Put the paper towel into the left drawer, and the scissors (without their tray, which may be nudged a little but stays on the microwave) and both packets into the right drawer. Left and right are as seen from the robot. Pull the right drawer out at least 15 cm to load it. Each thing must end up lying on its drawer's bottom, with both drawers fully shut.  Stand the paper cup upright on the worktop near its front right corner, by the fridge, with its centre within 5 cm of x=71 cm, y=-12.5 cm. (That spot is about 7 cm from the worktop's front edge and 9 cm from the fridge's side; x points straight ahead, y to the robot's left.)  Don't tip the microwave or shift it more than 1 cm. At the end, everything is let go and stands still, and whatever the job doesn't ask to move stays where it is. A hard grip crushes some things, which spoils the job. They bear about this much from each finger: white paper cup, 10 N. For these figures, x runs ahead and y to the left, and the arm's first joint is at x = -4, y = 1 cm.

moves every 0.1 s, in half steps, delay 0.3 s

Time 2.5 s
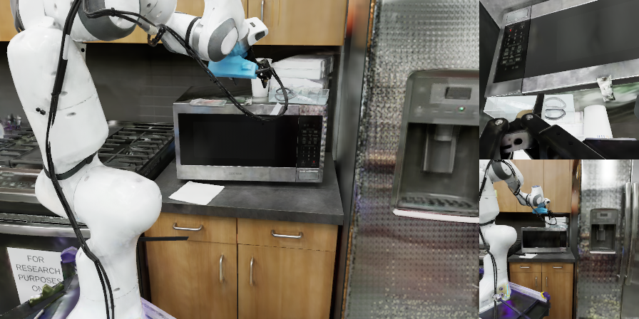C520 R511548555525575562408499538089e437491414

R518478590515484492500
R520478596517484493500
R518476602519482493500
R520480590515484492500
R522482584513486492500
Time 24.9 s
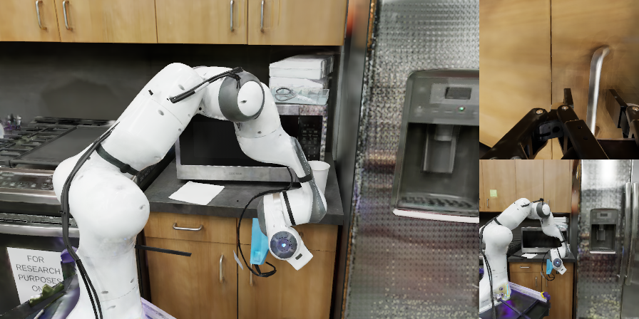C520 R540673539513547587508412547040e490535460

R499494497
R499494497
R499494497
R497496497
R497496497
R497498497
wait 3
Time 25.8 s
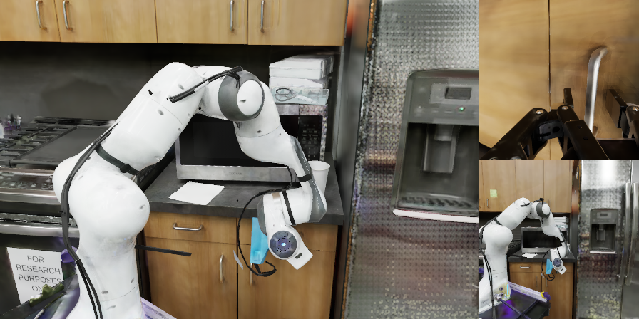C520 R540672539513547587507412547040e489534459

hold
hold
R502500501500500500460
R502500501500500500460
R502500501500500500463
R499500502500500500473
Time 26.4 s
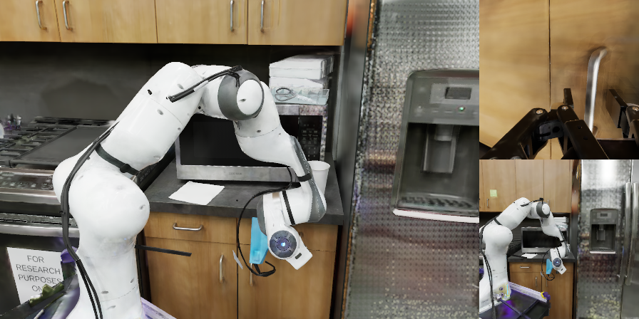C520 R540672539513547587508412547040e489534459

R499500502500500500483
R500500500500500500490
R499500502500500500490
R500500500500500500490
hold
